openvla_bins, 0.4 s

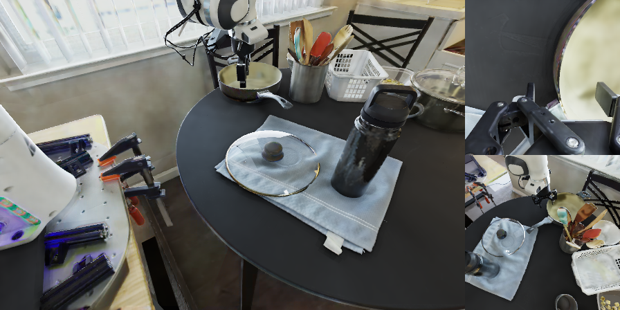R 44 -276 828, 7 59 80, 18 -80 57, 72. Camera 481, -4 -73 -69

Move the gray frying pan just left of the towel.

129 142 146 128 130 129 108
